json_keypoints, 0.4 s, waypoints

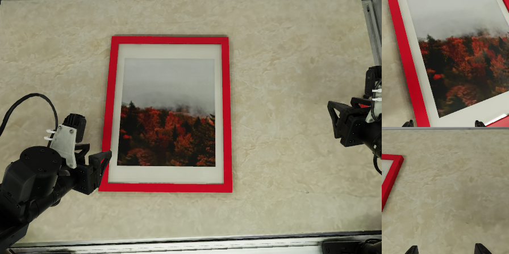R 323 -313 190, 76 17 -62, 14 -99 -9, 51. L 249 209 147, 58 -37 -73, -34 -92 20, 52. Camera 141 9 758, 25 -1 -97, -4 -100 0
{"right": {"points": [230.8, -333.4, 264.6, 317.5, -278.1, 193.3, 327.5, -348.2, 186.6]}, "left": {"points": [180.2, 253.5, 234.2, 237.1, 175.9, 153.9, 261.7, 242.1, 139.7]}}

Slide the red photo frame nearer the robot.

{"right": {"points": [276.2, -418.3, 207.1, 337.7, -395.0, 100.7, 320.5, -463.0, 99.1]}, "left": {"points": [201.7, 256.6, 202.4, 212.3, 196.5, 93.0, 221.1, 266.7, 79.0]}}
